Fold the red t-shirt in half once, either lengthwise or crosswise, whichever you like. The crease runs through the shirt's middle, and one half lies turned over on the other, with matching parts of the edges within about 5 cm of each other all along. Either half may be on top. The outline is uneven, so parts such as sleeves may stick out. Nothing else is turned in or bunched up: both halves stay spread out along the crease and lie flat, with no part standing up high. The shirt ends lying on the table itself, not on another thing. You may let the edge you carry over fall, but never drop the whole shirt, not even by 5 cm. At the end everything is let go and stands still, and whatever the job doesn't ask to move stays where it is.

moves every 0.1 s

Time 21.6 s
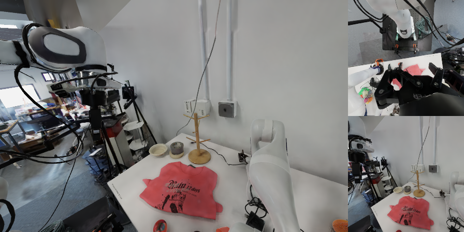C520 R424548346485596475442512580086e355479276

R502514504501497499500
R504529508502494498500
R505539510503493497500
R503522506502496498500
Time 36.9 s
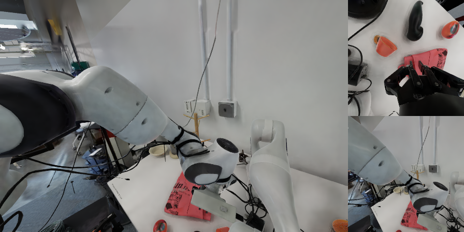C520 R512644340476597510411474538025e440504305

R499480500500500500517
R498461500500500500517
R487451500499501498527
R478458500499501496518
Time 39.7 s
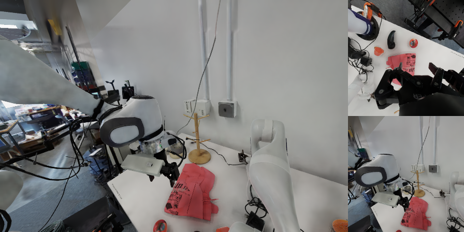C520 R475604341500600500408500539087e386475296

done
